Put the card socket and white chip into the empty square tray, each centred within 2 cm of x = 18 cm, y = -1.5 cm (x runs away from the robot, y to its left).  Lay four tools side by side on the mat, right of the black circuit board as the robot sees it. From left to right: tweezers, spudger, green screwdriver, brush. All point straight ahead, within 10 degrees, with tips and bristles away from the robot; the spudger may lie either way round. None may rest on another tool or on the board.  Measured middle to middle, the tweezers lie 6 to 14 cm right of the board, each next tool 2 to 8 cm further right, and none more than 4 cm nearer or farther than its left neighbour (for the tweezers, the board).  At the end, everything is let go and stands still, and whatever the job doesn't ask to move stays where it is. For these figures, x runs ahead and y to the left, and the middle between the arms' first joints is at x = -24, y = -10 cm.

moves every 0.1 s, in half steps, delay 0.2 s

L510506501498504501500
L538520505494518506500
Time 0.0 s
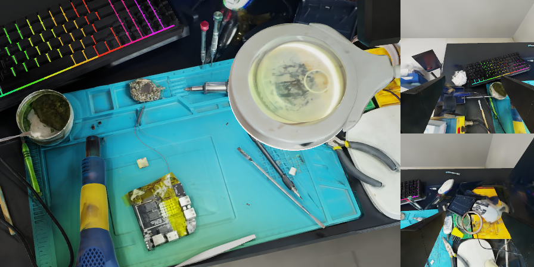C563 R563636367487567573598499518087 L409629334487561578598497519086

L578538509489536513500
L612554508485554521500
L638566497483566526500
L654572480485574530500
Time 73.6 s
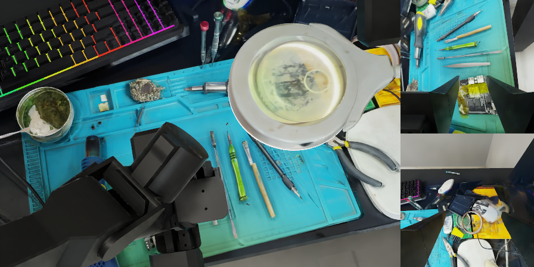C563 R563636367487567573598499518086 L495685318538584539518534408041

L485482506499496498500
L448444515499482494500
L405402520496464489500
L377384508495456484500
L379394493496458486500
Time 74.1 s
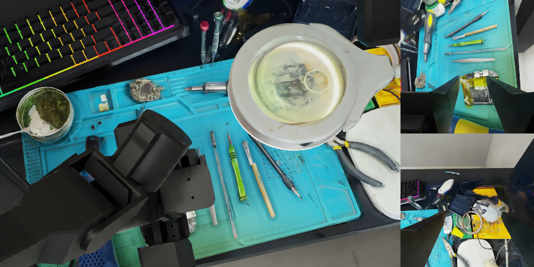C563 R563636367487567573598499518086 L486675320536583543530533410041

L416432485497472490500
L466470490498488497500
L493494497
hold
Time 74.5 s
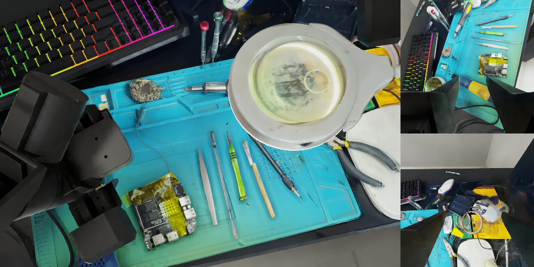C563 R563636367487567573598499518086 L469660319532582548550529418041

hold
hold
hold
hold
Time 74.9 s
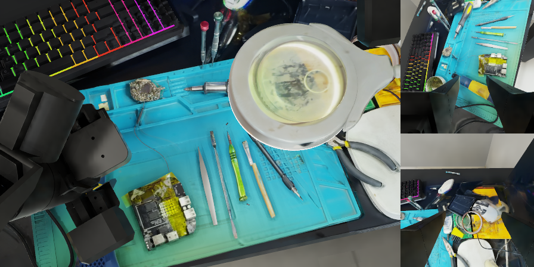C563 R563636367487567573598499518086 L469659319533581548550528418041

hold
hold
hold
hold
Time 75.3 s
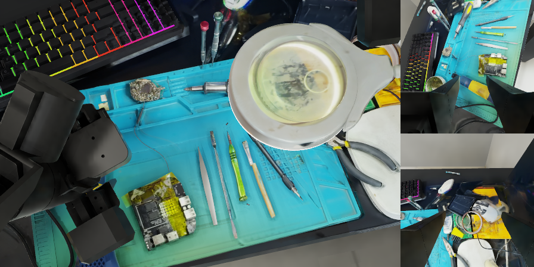C563 R563636367487567573598499518086 L469659319533581548550528418041

hold
hold
hold
hold
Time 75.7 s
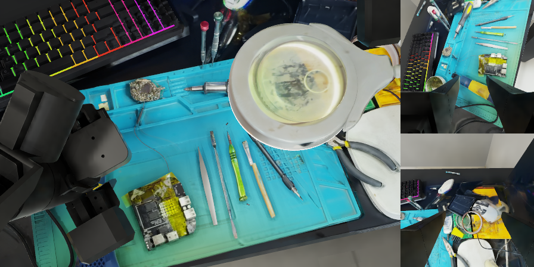C563 R563636367487567573598499518086 L469659319533581548550528418041

done
